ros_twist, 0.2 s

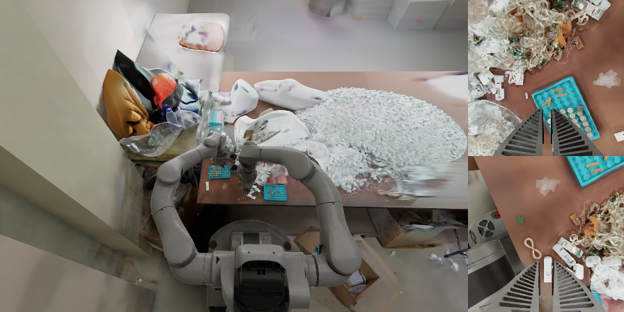R 481 22 56, -1 0 -100, 92 -40 -1, 21. L 654 164 61, 21 -2 -98, -90 38 -20, 13. Camera -131 50 1296, 57 3 -82, 2 -100 -3

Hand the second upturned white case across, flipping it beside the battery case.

right_twist: {linear: {x: -0.002, y: 0.005, z: 0.001}, angular: {x: 0.00, y: 0.00, z: 0.00}}
right_gripper: {position: 0.021}
left_twist: {linear: {x: 0.000, y: 0.002, z: 0.001}, angular: {x: 0.00, y: 0.00, z: 0.00}}
left_gripper: {position: 0.013}
